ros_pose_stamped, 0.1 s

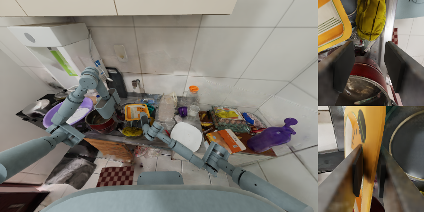R 577 147 64, 80 31 -51, -51 -11 -86, 14. L 477 275 203, 1 -1 -100, -99 11 -1, 40. Base. Camera 122 1 680, 69 0 -73, -1 -100 -1
right_pose: {position: {x: 0.5765, y: 0.1467, z: 0.0639}, orientation: {x: -0.697, y: 0.520, z: -0.263, w: 0.417}}
right_gripper: {position: 0.0141}
left_pose: {position: {x: 0.4766, y: 0.2753, z: 0.2034}, orientation: {x: -0.666, y: 0.746, z: -0.004, w: 0.000}}
left_gripper: {position: 0.0401}
base: {forward: 0.0000, left: 0.0000, turn_left: 0.000}

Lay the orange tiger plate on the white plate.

right_pose: {position: {x: 0.5753, y: 0.1480, z: 0.0737}, orientation: {x: -0.698, y: 0.520, z: -0.263, w: 0.416}}
right_gripper: {position: 0.0000}
left_pose: {position: {x: 0.4768, y: 0.2751, z: 0.2034}, orientation: {x: -0.666, y: 0.746, z: -0.004, w: -0.001}}
left_gripper: {position: 0.0397}
base: {forward: -0.0001, left: -0.0001, turn_left: -0.001}
